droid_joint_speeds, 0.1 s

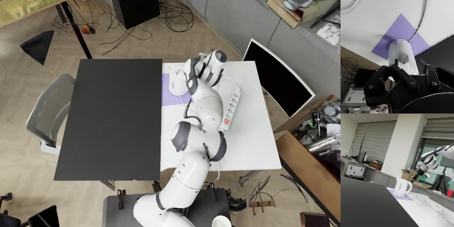R joints -36 55 25 -65 4 126 -69, 784 -198 190, 27 32 -91, -70 71 5, 62. Camera -34 -22 1359, 45 -3 -89, -6 -100 0

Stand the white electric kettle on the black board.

[0.04, 0.13, 0.00, 0.11, -0.01, 0.00, -0.02, 0.30]
